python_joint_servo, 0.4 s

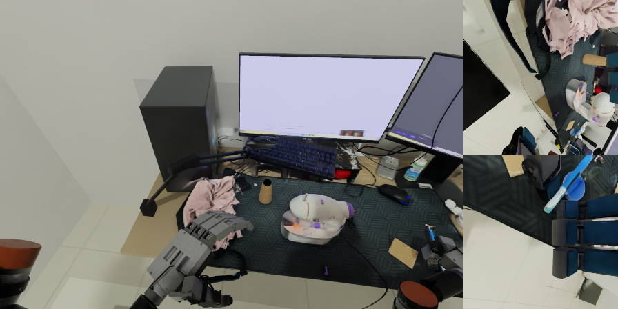R joints 103 -74 38 74 -54 -112 -69, 396 -632 33, 1 0 -100, 27 96 0, 0, tips -97 -74 130, -85 -89 119, -50 -87 89, -26 -103 86. L joints -121 -86 13 105 70 -70 72, 344 23 155, 0 -42 -91, 99 -10 5, 145, tips -105 36 147, -158 206 126, -127 222 126, -95 235 127. Torso joints 525. Base. Camera 128 1 743, 75 1 -66, 0 -100 -1
right.servo_j([1.789, -1.289, 0.657, 1.287, -0.936, -1.960, -1.212])
right.gripper.move(0.000)
right.move_thumb(-0.097, -0.074, 0.130)
right.move_index(-0.085, -0.089, 0.119)
right.move_middle(-0.050, -0.087, 0.089)
right.move_ring(-0.026, -0.103, 0.086)
left.servo_j([-2.110, -1.503, 0.229, 1.826, 1.219, -1.219, 1.250])
left.gripper.move(0.145)
left.move_thumb(-0.105, 0.036, 0.147)
left.move_index(-0.158, 0.206, 0.126)
left.move_middle(-0.127, 0.222, 0.126)
left.move_ring(-0.095, 0.235, 0.127)
torso.move(0.525)
base.move(0.000, 0.000, 0.000)

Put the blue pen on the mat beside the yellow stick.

right.servo_j([1.825, -1.253, 0.606, 1.272, -0.963, -1.879, -1.163])
right.move_index(-0.085, -0.089, 0.120)
right.move_middle(-0.050, -0.087, 0.090)
left.gripper.move(0.144)
left.move_thumb(-0.104, 0.036, 0.147)
left.move_ring(-0.095, 0.234, 0.127)
base.move(0.000, 0.000, -0.001)
